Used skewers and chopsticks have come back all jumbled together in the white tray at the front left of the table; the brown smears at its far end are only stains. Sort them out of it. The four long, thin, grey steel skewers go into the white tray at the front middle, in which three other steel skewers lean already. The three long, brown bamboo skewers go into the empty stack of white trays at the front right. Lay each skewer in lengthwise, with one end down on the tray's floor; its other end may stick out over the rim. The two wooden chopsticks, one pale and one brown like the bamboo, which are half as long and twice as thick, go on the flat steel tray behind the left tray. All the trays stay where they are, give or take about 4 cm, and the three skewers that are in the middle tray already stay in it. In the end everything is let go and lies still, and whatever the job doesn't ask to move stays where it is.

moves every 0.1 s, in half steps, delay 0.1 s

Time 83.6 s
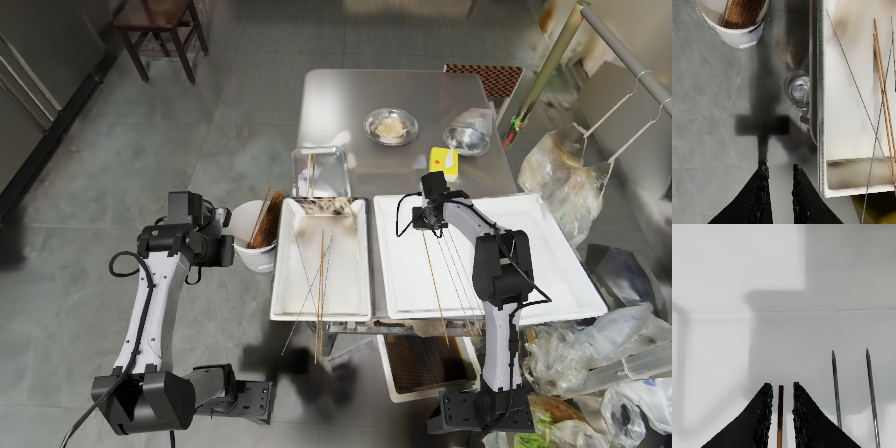C557 R566738402501593536600500499016 L435688350516590540599485493018

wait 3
R502498502
R502494502
R501494504
R499494508
R499494508
R499494506
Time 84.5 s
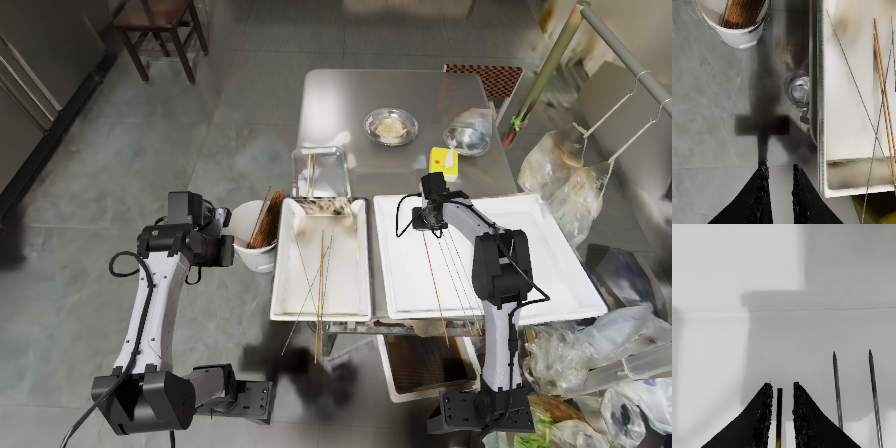C557 R567738403501593536600500499016 L435688350516590540599485493018

R500494502
R500494500
R500494500
R500496498
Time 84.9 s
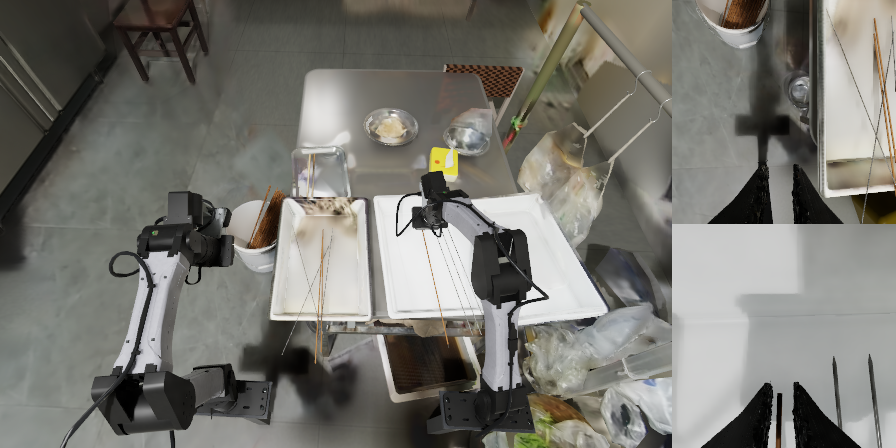C557 R567738403501593535600500499016 L435688350516590540599485493018

R500496500
hold
R498496502
R498496502
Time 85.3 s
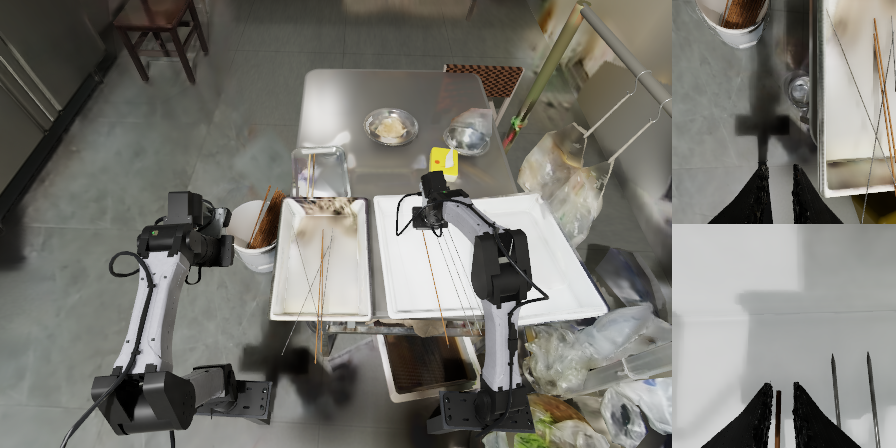C557 R567737403501594535600500499016 L435688350516590540599485493018

hold
hold
hold
R498500500500500500484
R498500500500500500484
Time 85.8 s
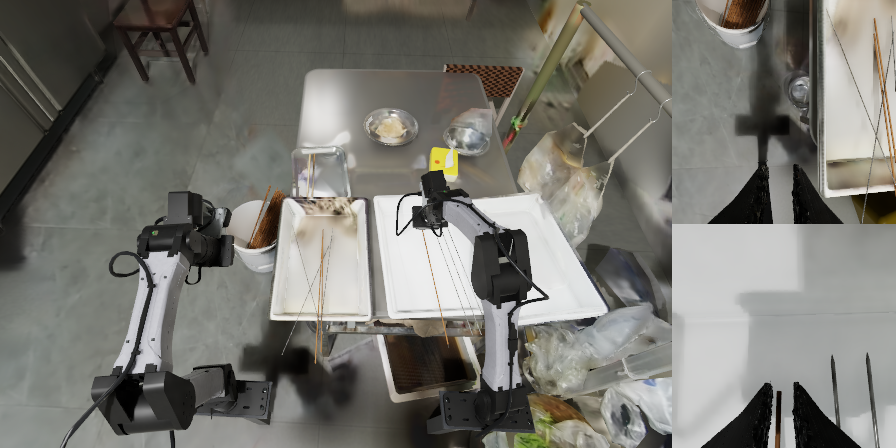C557 R567737403501594535600500499003 L435688350516590540599485493018

hold
hold
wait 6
R500488500
R500476500
